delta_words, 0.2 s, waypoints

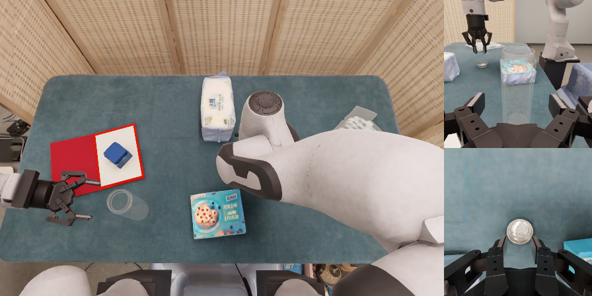R 92 780 277, 0 100 0, 1 0 -100, 34. L -352 720 125, 96 26 -8, -8 0 -100, 85. Camera 868, 1 93 36, 100 -1 0

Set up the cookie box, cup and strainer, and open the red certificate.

R right 0 tipaway 0 open 1 L open 1
